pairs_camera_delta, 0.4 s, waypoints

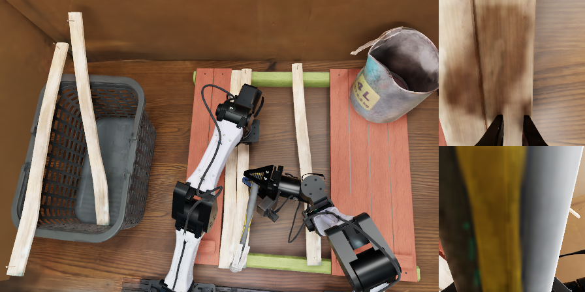R 77 86 989, -95 -24 21, -3 -58 -82, 36. L 75 -28 1108, 13 18 97, 99 4 -14, 13. Camera 1128, -13 -26 -96

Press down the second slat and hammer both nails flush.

R: position x=+1 y=-3 z=+4 rotation rx=+25.4 ry=+6.3 rz=-5.3 grip=-36 | L: position x=+0 y=+0 z=+11 rotation rx=+0.7 ry=-0.2 rz=-0.1 grip=-1
